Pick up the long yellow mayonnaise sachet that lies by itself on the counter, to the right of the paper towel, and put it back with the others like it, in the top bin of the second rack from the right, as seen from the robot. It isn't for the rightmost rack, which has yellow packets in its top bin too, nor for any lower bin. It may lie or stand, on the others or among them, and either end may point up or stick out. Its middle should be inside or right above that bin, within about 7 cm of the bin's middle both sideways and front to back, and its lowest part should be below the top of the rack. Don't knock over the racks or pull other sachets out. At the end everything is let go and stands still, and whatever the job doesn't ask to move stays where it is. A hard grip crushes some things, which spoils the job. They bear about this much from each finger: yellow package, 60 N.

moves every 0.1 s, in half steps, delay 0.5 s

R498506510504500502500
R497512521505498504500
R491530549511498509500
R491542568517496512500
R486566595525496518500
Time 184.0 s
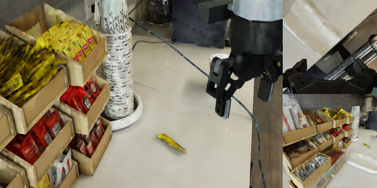C532 R540579371502600501586498552085

R485578607529494519500
R484592615531494523500
R485594614531492523500
R484600609531492523500
R485602607530494522500
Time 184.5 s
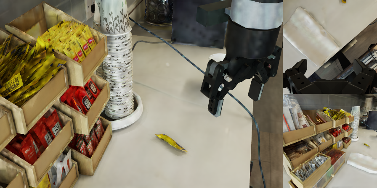C532 R538585380496600509585499553085

R485610603530494522500
R486612601530494522500
R486610590528494521500
R488602582527494518500
R491586564521494516500
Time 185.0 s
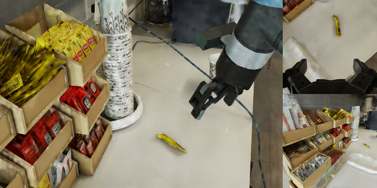C532 R533604405477592532582500558085

R494574552517496512500
R499550532509498509500
R500538520506500505500
R501518507
R502512501
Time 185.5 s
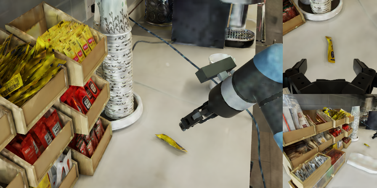C532 R530627427461577551579500561085

R503506497
R503506497
R503504499
R501504498
R501504498
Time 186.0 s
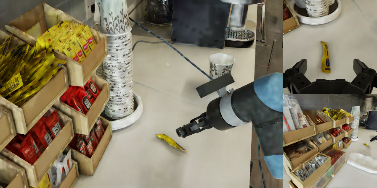C532 R529635433456570556578500563085

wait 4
R494510504
R488518508
R473538516498498499484
R463552523498496499484
R460562526498496499476
R464560526500498500490
R473548521500498500485
R478540519500498500494
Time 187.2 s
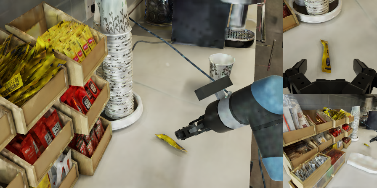C532 R528638434456571555578500563084

R486526511500498500493
R490518509
R494508504502500501460
R497502503502500501460
R497500501502500501460
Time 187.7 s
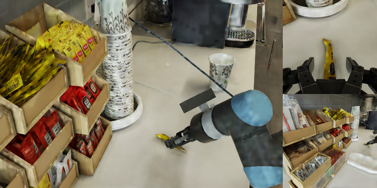C532 R521650439455571554577500564057

R498500499500500500465
R498500499500500500480
R500500500500500500483
R500498500500500500484
R500486500500500500484
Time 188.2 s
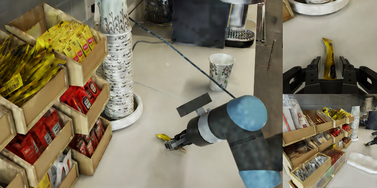C532 R519653440455571554576500565028

R498476499
R497442497
R497418492
R493380482503496503490
R491364472505492504490
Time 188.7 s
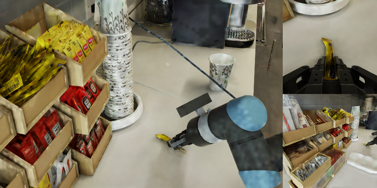C532 R519653440455571554576500565016

R483352460506488507490
R480354452508484508490
R474358445509482510490
R472360439510478513490
R468364435510478513490
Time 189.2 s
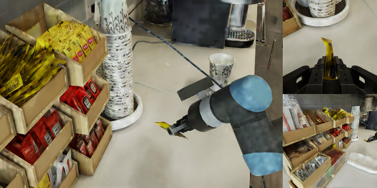C532 R519638438454571553576500565016

R465366432511476514490
R458370427511476514490
R455372425511474514490
R447376422510476513490
R443378422510476511490
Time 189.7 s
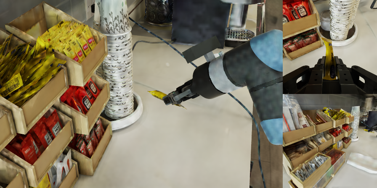C532 R514607426442565550566502575016

R432386422509480510490
R425390423509480510490
R415408431505486509490
R411422443504488506490
R417450461503494503490
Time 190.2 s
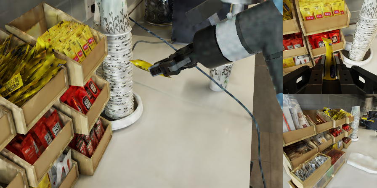C532 R504579410428555542551502586016

R424466473
R447486487
R461492494
R485496500
R492496499
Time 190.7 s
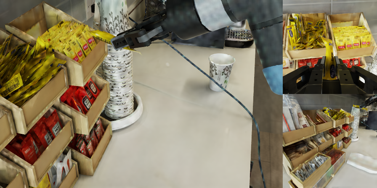C532 R486558395419548535540500592016

hold
hold
hold
hold
hold
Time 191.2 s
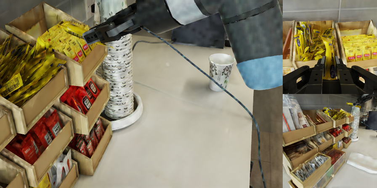C532 R476555392419547535539500592016

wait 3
R490500502
R481500504
R454500510500498500490
R434500515
R408502520500496500490
R394504521500496500490
R394508523
R402510520500496500490
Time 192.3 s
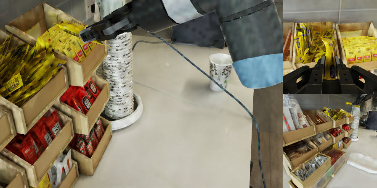C532 R474555393419547535539500592016

R418516518
R425518515
R445522511500498500490
R457522509
R476520505
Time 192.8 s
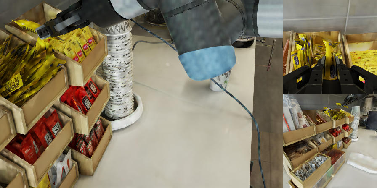C532 R454555397418547533537500593016

R483516503
R494510499
R496506500
hold
hold
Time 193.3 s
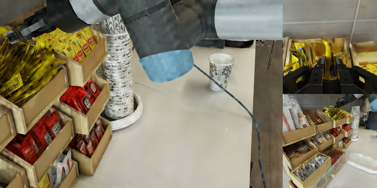C532 R440559400417546532535500593016

R500504500
R500504500
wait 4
R500502500498498499525
R500502500498498499525
R500500500500498500525
R500496500502500501515
R510488498
